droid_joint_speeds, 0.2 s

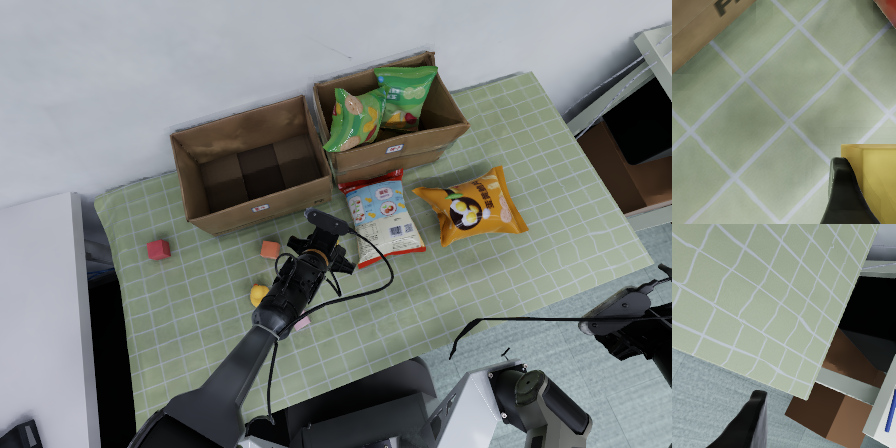R joints -59 38 -35 15 49 -106, 139 -455 254, 49 -50 -71, 45 -56 70, 99. L joints -40 120 -78 3 23 -4, 374 -18 61, 35 -28 -89, -63 -77 -1, 33. Camera 236 3 763, 25 -7 -97, -26 -97 0

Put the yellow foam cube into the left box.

[0.00, 0.00, 0.00, 0.00, 0.00, 0.00, 0.00, 0.00, -0.03, -0.03, 0.01, 0.05, -0.01, 0.73]
